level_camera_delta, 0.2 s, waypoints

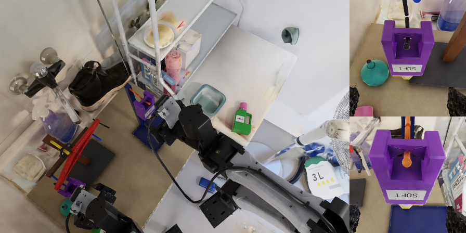R -53 629 268, -69 44 57, 63 0 77, 82. L -286 774 39, -76 53 39, 46 0 89, 84. Camera 987, 0 92 39, 100 0 0

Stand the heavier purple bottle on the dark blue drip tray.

R502493500502500501499 L491495509503501503501
